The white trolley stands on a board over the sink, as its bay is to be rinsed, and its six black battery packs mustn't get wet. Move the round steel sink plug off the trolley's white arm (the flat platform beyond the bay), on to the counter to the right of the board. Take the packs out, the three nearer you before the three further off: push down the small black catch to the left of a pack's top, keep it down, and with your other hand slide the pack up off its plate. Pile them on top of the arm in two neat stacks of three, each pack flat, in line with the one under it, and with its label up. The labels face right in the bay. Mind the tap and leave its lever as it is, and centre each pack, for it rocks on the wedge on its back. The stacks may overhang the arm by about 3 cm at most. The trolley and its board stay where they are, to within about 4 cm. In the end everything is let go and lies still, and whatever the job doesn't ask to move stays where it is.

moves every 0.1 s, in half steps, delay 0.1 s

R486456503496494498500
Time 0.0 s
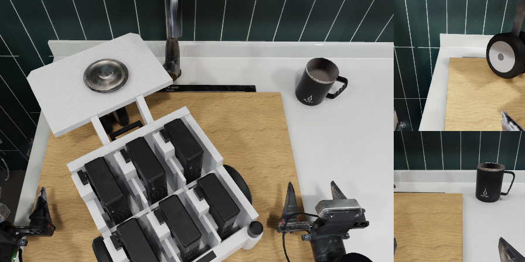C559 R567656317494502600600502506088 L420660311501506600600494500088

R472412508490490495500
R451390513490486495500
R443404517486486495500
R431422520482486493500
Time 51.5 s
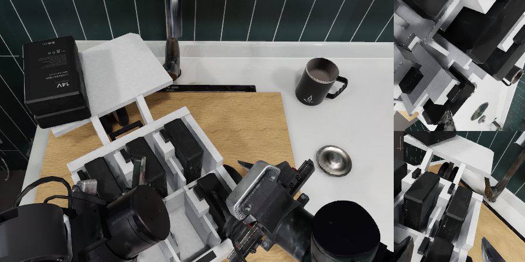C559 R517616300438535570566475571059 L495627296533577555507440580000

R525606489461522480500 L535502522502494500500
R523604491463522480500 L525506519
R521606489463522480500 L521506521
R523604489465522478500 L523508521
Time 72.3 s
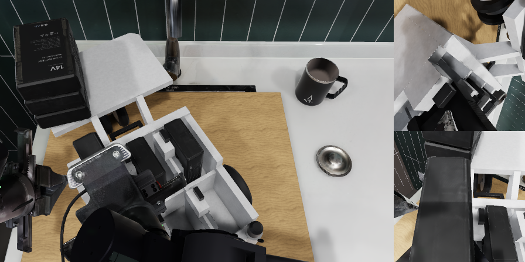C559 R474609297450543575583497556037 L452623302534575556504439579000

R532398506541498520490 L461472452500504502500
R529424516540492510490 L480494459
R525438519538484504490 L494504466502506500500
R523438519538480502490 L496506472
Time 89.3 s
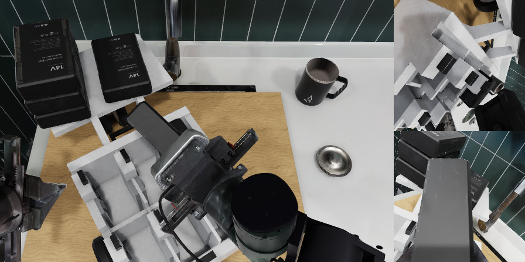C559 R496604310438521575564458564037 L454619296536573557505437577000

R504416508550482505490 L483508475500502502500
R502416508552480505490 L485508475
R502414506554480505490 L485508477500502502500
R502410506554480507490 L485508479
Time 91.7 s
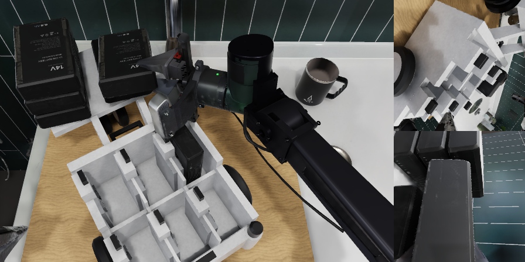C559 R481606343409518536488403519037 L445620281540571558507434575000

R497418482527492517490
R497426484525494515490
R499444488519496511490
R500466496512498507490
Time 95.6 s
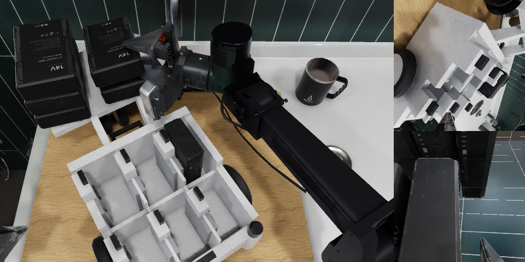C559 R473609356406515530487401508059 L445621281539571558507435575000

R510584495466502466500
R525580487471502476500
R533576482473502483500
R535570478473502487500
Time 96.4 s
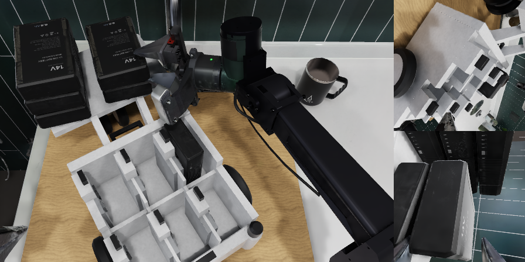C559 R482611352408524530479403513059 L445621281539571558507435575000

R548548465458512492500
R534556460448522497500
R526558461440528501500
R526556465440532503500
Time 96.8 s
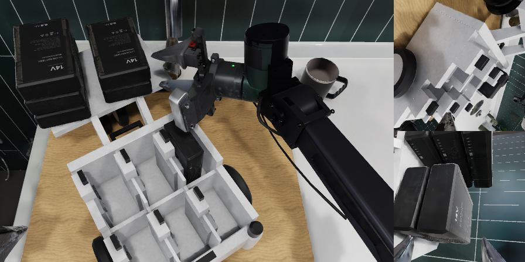C559 R488607345409523535486404525059 L445621281539571558507435575000

R528560469440534503500
R526566471440534503500
R525576475440534503500
R525582479440534503500
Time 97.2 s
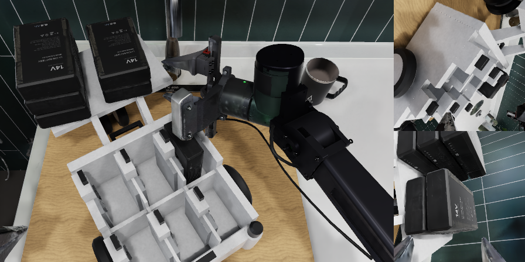C559 R492605339414521546502411545059 L445621281539571558507435575000

R525588483440534503500 L517500517
R523590483442532503500 L534500534
R523592483444532501500 L554496547500502500500
R523590485446530499500 L557494551498502500500
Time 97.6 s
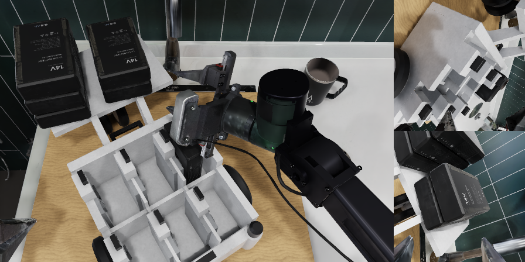C559 R495607335420522556521423560059 L449621287537573558507436576000

R519588489452524495500 L546494541
R519592489452524493500 L544494540
R521596485448526493500 L550492547500500498500
R521594487452522491500 L542490540
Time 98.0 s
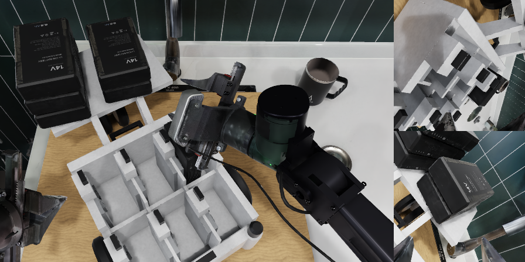C559 R497609332425524562535434567059 L458621295536574557507437577000

R523594485452522493500 L544494540
R523598481450526493500 L548490547500500498500
R521596483454522492500 L544492540
R523596485452524491500 L544494540500500498500
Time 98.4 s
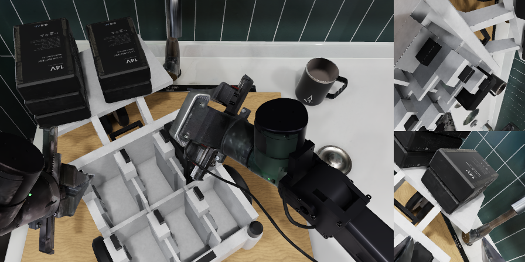C559 R499610330430527566547447571059 L467621304534575556507438578000

R525598483450526491500 L548490547500500498500
R523596483454522490500 L542492540
R523596485454524490500 L542494538498500498500
R523598483452526491500 L548490545498498498500
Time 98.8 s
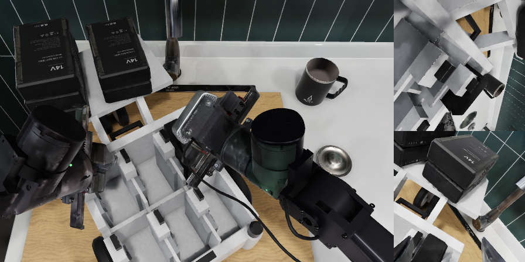C559 R501613327435532569558461572059 L475620312534576556507439579000

R523594485456524490500 L540496538
R523594487454526490500 L538502538498496498500
R521596487453526489500 L540498540498496496500
R521592489459522488500 L530500532
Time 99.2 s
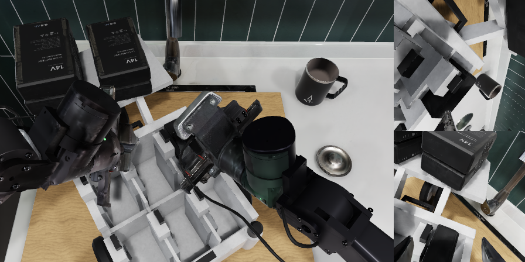C559 R502616326441538571569477569059 L483621321532577555505440580000

R521590489459522488500 L525506523500494494500
R519588489459522488500 L523506521500492492500
R521590487459522486500 L523508523498490492500
R523586489467518484500 L515506517498494494500
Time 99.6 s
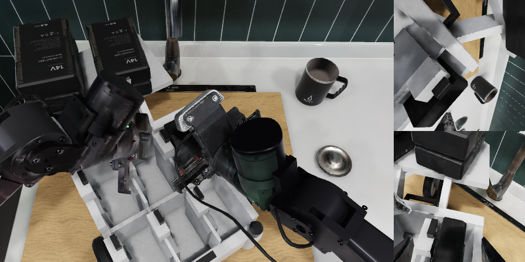C559 R501619325445544571576490564059 L487624325531577555500442581000

R523582489469516482500 L509502513500494492500
R521580489469514482500 L509502511502494492500
R521582487469514480500 L512504509500494492500
R523580487469514480500 L509504511500494494500
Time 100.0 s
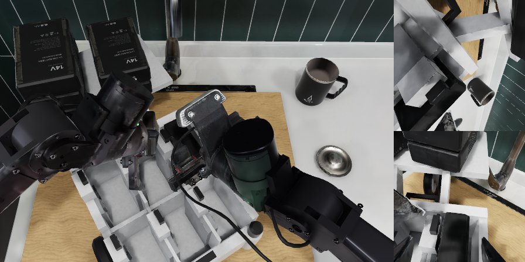C559 R501621325448547571580497560059 L489625327532576556495442581000

R525580487471514480500 L509506511500494494500
R525580487471514480500 L510508509500494494500
R523576489473512481500 L508504506500494496500
R525574489475508479500 L504498504
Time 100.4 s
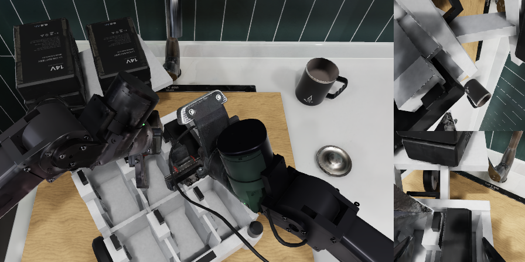C559 R501622324450550571583503556059 L491627329531576557491443582000

R525572489479506477500 L502496502
R525572489479504475500 L500492500
R525572489481504475500 L500494500
R523570489481504475500 L500494500
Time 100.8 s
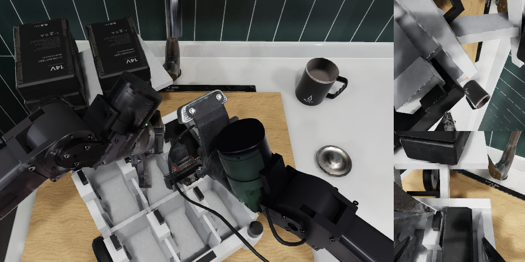C559 R502623324451552570583503556059 L491628329531576557490443582000

R521560489483504479500 L500496500
R519544491487502485500 L500496500
R514528493491502489500 L500494500
R508516494494500494500
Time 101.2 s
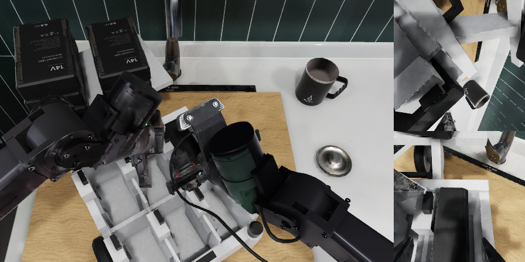C559 R504630323456560567584500554059 L491627329531576557490443582000

R504508496
hold
hold
hold
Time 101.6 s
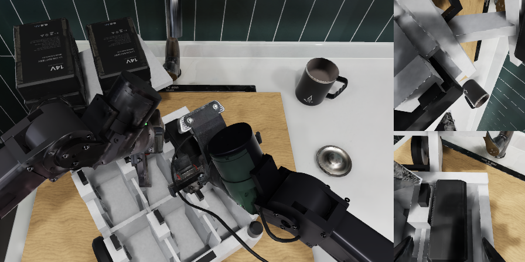C559 R505631323457561567584500554059 L491627329531576557490443581000

hold
R496524506 L502514500
R493548510 L504526500
R491556510 L504534502
R491548510 L504536500
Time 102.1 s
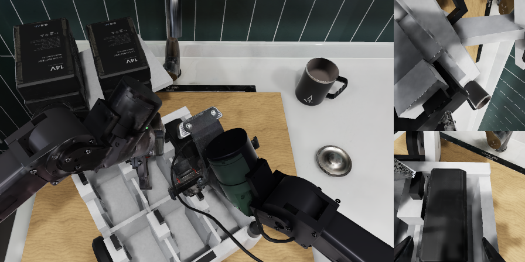C559 R504639323458563566584500554059 L491631329531576557490443582000

R492522508 L502534500
R494504504 L500536498
R496494504504500502460 L500532498
R498496502502500502460 L500524498
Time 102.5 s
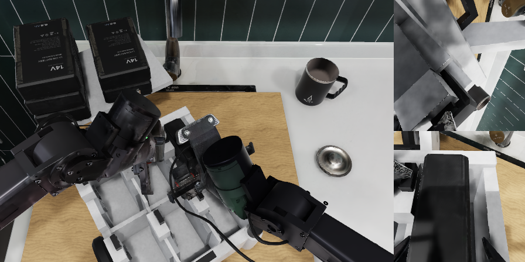C559 R504643324458562566584500554044 L491634329533573559488441580000

R498496502502500502460 L500524498494502504500
R500498502502500500464 L500524498494502504500
R500498502502500500464 L500524498494502504500
R500498502502500500464 L502524496494502504500
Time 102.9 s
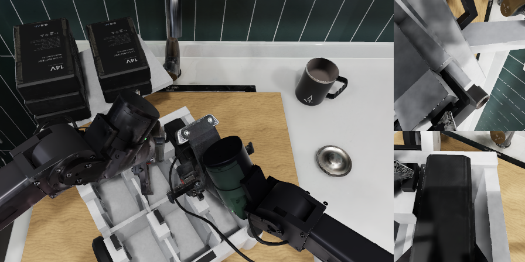C559 R504643324457562566584500554037 L491634329533573560488440579000

R496476508508502506490 L502524496494502504500
R491456514513502513490 L500524498494502504500
R491434516515504513490 L500524498494502504500
R489410517517504515490 L502524498494502506500
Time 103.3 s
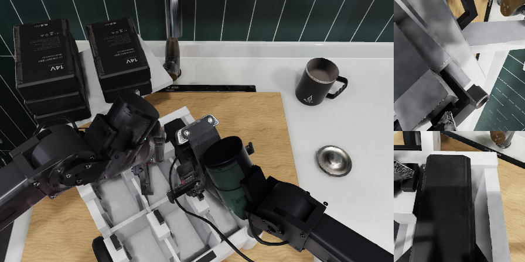C559 R504642324457562566584500554037 L491634329533573560488440579000

R491388518517504515490 L502524496494502506500
R493372520517504517490 L500524498494502506500
R497368516519504519490 L498518496494502506500
R503374510521504517490 L498508494494502504500
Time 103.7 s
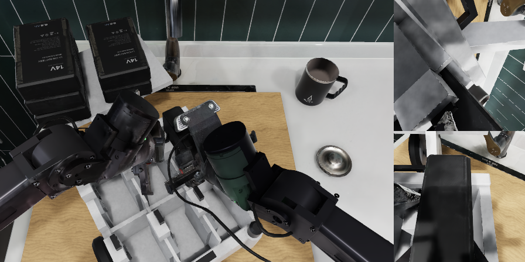C559 R503629325457560567584500554037 L491634329533573560488440579000

R506392506519502517490 L496506494494502504500
R514380495529504524490 L485478481496504506500
R523360479540504530490 L472450470496506508500
R528342471548502535490 L452438455499516514500
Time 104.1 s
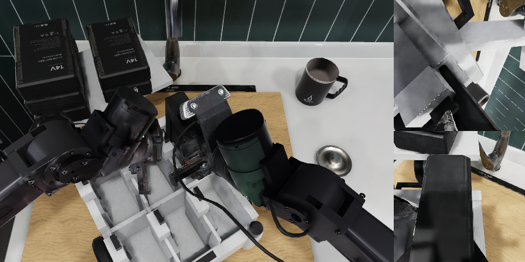C559 R506617322454553572584499554037 L489629327532575558490442581000

R523340475552502537490 L439432447503522516500
R513370487551498527490 L435454442503520514500
R508396492549492515490 L439478443501516510500
R504420498537494512490 L466498464500508506500
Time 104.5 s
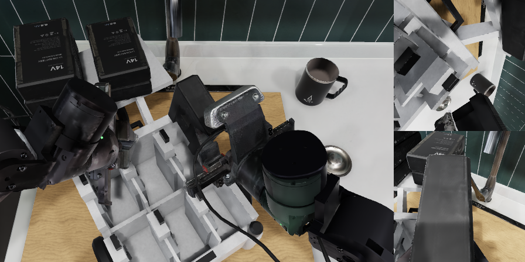C559 R509603318449533579582492557037 L478618316533576556504439579000

R498426498538492508490 L470504466500506502500
R496424498546486506490 L462506458
R496420496552484503490 L457500452504504498500
R496416496554482501490 L458502456
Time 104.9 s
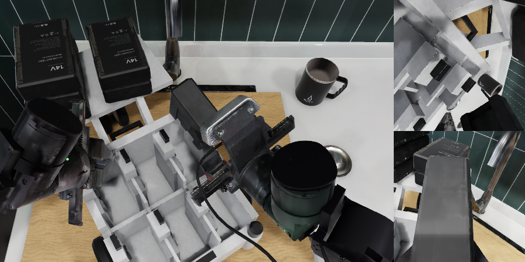C559 R509604317444527579575476561037 L470619309534575556505439579000

R496410496556482501490 L464504460502504500500
R494410496556482503490 L466504464
R492406498556482503490 L468504464502504500500
R490402497556480501490 L470504466
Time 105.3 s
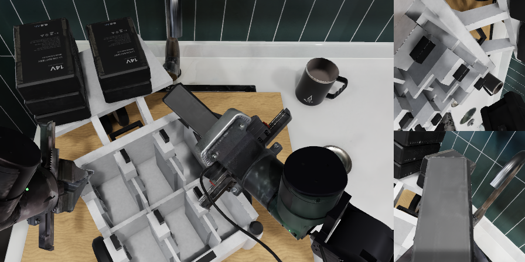C559 R507603318437518576563455563037 L463619301536574557505438578000

R490400497558480501490 L472504468
R490400497558480501490 L474504471502504502500
R488404497558480499490 L475504475
R490404495558480499490 L477504477
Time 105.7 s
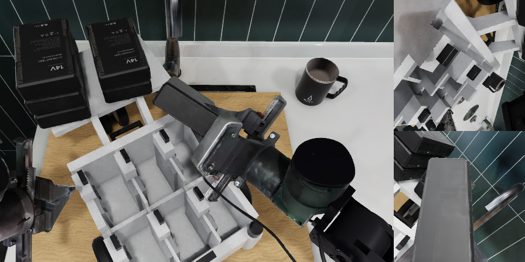C559 R505600320430511570549435559037 L458619295537573557506437577000

R490402493560480499490 L477504479
R490402491562480499490 L477504479502500500500
R489402489562480497490 L479504481
R491400487562478497490 L481504483
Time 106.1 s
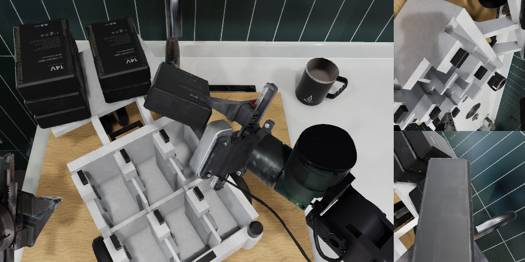C559 R503598322422506563533419549037 L454619291538572558507436576000

R489400489562478497490 L485504485
R488396491564478497490 L485504485500502502500
R474398507562478497490 L487504487
R463404520560478495490 L487504485
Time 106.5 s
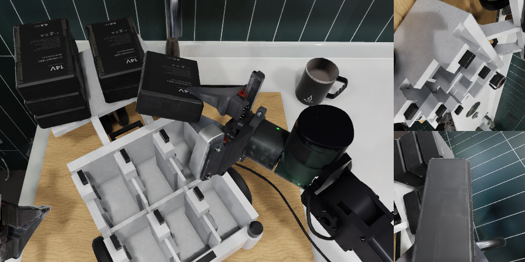C559 R499595325415504552517408535037 L451619288539572558506435576000

R454416530554480495490 L489504487
R454424534548482495490 L491504489
R454426534544484496490 L490504491
R473426513536488502490 L494504496
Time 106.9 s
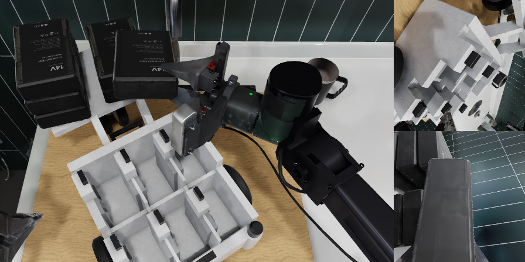C559 R488595335410507543503403522037 L449620285539572558507435576000

R473428513536488502490 L494502498
R463428522538484500490 L494502496
R460428528540484500490 L492502494
R480434507532490506490 L492502494502500500500
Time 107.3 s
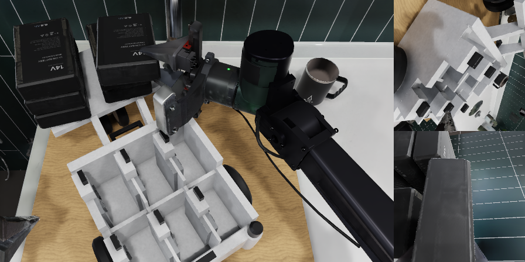C559 R481595343408511538494401515037 L448620284539572558507435576000

R497432488526492509490 L492502494
R503422480525494513490 L492502494
R503418478527492515490 L490502495
R503420480525494515490 L490504493
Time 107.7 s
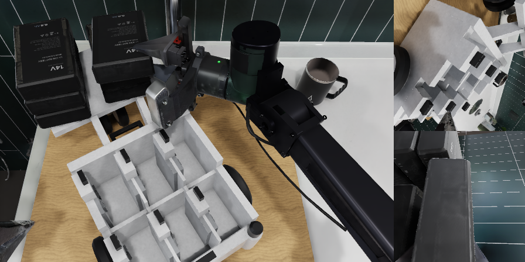C559 R481597344408513538492401515037 L446620283540571558507434575000

R501420480525494515490 L492504494
R503428482523496513490 L492502494
R503446486519496511490 L490502493
R500468492512498507490 L492502496
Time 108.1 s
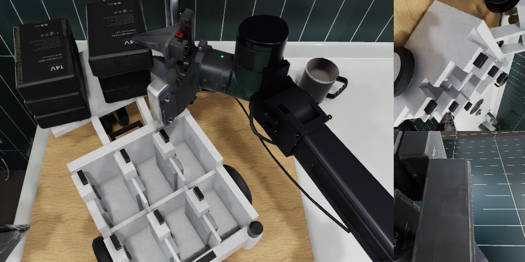C559 R481588342407505536497400506037 L445620281540571558508435575000

R500488500 L496500500
R490514530496502498490
R483528553492502496490
R481538561490502493490
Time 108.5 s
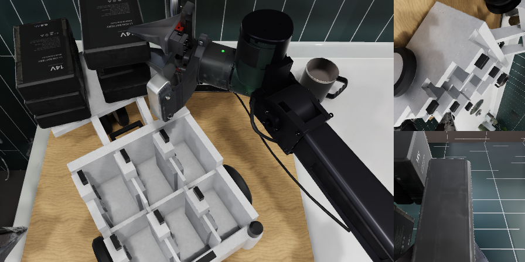C559 R479586344406502534499400503037 L445620281540571558507435575000

R488536543488504493490
R490534528492502494490
R489526517
R487524515
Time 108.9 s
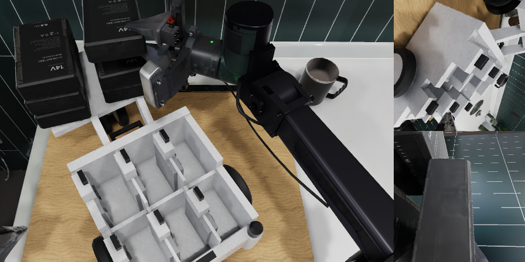C559 R477593351407508536495400508037 L445620281539571558507435575000

R489524515
R491522512498500500490
R491520510
R491522512
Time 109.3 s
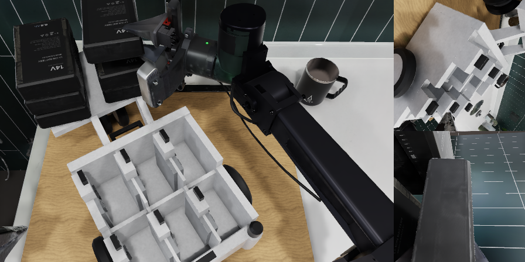C559 R476596353407508536495400508037 L445620281539571558507435575000

R491522512
R491524512
R493520510
R496514508
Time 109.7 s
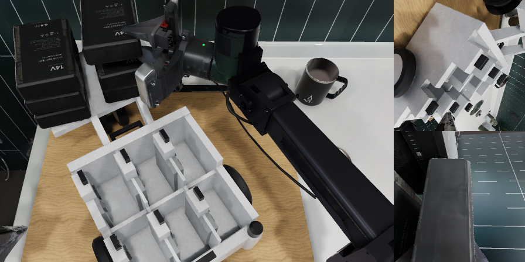C559 R474598354407508536495400508037 L445620281539571558507435575000

R498510506
R498508504
R498508504
R498508504
R498508502
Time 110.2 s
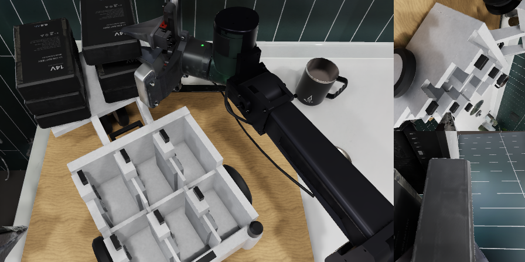C559 R474598355407508536495400508037 L445620281539571558507435575000

R500506502
hold
hold
hold
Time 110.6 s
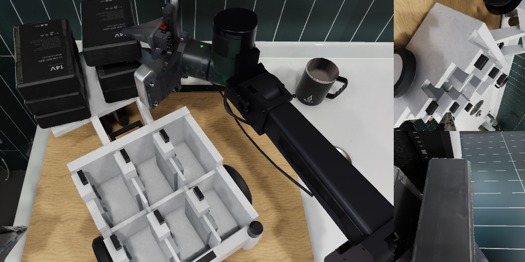C559 R474599355407508536495401509037 L445620281539571558507435575000

hold
R502508500498496500490
R504514502498492500490
R502518500498492500490
R502520500
R498526500492498492522
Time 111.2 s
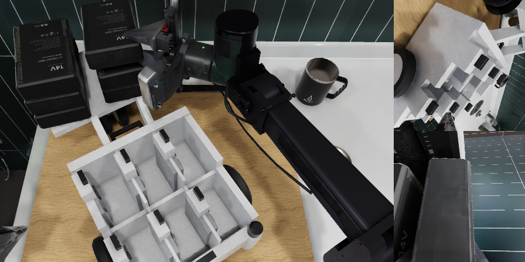C559 R475602355406508533495401509037 L445620281539571558507435575000

R496534502485496481522
R494548504475496475518
R494576504466498468500
R508580496469500474500
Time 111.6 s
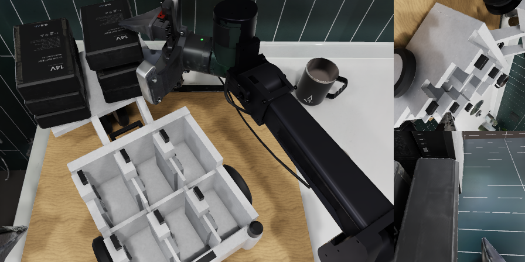C559 R474599356406514531488401509059 L445620281539571558507435575000

R523578491473502481500
R529574486473500485500
R531570484475500485500
R533568482475500487500
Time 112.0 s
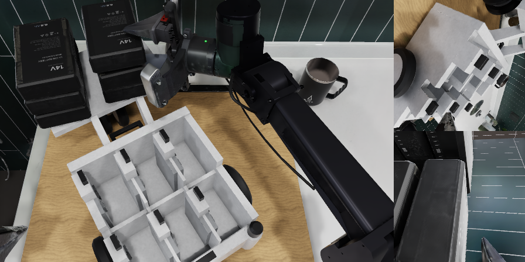C559 R477601354407517532486402510059 L445620281539571558507435575000

R535566480473500487500
R541554478471500486500
R549546477469500484500
R556550471471500486500 L500500500500502498540
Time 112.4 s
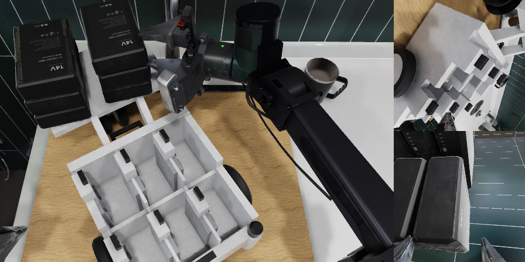C559 R485599351407518532485402511059 L445620281539571558507435575000

R554560471471500486500 L500500500500502500540
R543568474471498486500 L502500498500504498540
R527572483469498486500 L502500498500502498527
R521572485469498486500 L502500498500502500513
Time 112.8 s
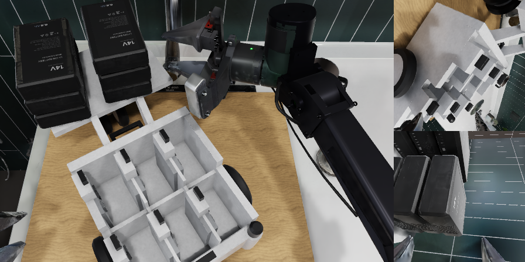C559 R493597347407518532485402510059 L444620281540571558508435575053

R523570485469500488500
R525568483469500488500
R521566487471500488500
R517568489469500488500
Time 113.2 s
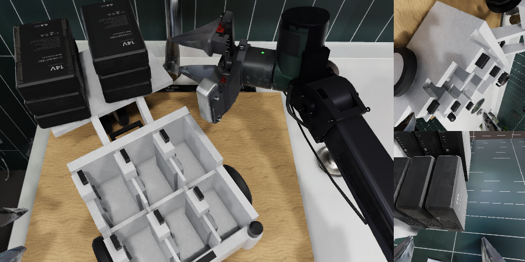C559 R497597345407518532485402510059 L445620281540571558508435575057

R517568489469500488500
R517568487469500488500
R517566487468500490500
R513568491468500490500
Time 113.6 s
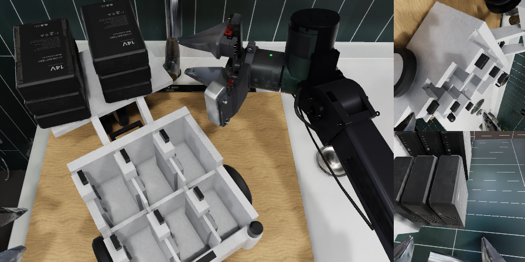C559 R500597344407518532484402510059 L445620281540571558508434575057

R506568494468500490500
R502566496468500490500
R502566496468500490500
R502566496468500490500
R502566496468500490500
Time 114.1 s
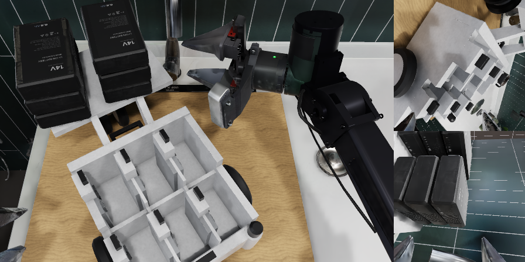C559 R500598344407519532484402512059 L445620281540571558508435575057

R502556496472500490500
R502542496478500493500
R502528494486500495500
R502516496492500498500
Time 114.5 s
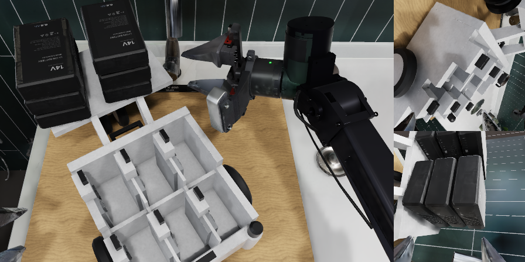C559 R500604343408525530481404522059 L445620281540571558508435575057

R502508498
hold
hold
hold
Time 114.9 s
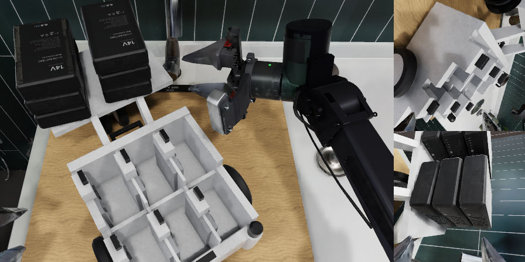C559 R501605343408527529480405523059 L445620281540571558508435575057

hold
hold
hold
hold
